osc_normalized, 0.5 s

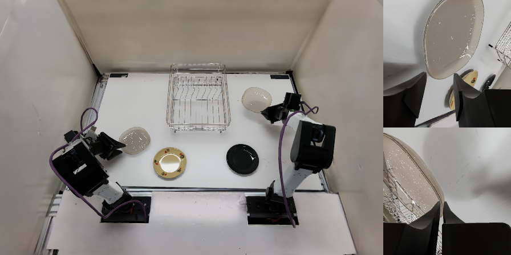R 437 -340 72, 68 6 -73, -69 -28 -67, 3. L 250 364 52, 58 -42 -70, 45 -54 71, 39. Camera -168 19 952, 51 1 -86, 0 -100 -1

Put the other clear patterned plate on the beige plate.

[-0.362, -0.110, 0.003, -0.015, 0.017, 0.187, 1.00, 0.045, -0.056, -0.079, -0.002, 0.003, -0.003, 0.05]
